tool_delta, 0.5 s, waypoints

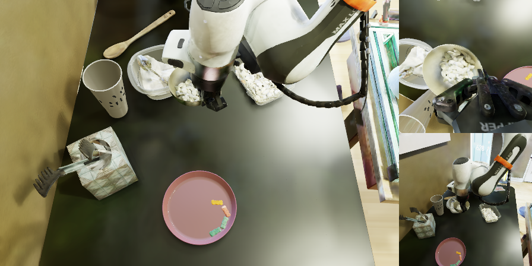R 9 641 407, -6 99 12, 50 13 -86, 5. Camera 817, 0 89 45, 100 0 0

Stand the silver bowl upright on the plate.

R398683520501500500495
